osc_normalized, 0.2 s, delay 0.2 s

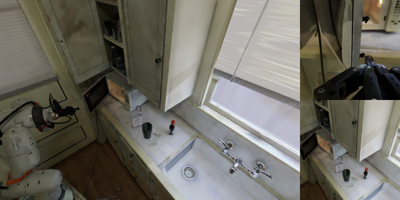R 520 420 163, 92 -25 -29, -26 -97 0, 0. Camera 97 -627 1074, 64 39 -66, 52 -85 0

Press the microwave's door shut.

[0.223, 0.089, -0.048, 0.006, 0.006, 0.000, 1.00]
